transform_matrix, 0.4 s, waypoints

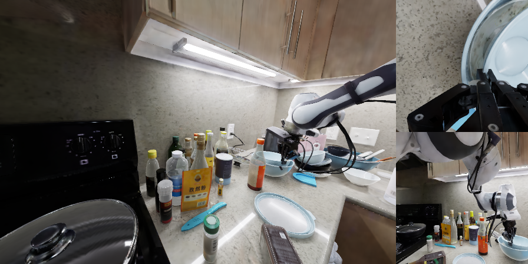R 637 -328 114, 13 -5 -99, 86 -49 14, 5. Camera 378 394 393, 81 -54 -21, -55 -84 3
matrix: 0.495 0.859 0.130 0.637 0.869 -0.493 -0.046 -0.328 0.024 0.135 -0.990 0.114; gripper: 0.005

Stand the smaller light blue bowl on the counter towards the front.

matrix: 0.499 0.858 0.125 0.627 0.867 -0.497 -0.046 -0.321 0.023 0.131 -0.991 0.194; gripper: 0.000
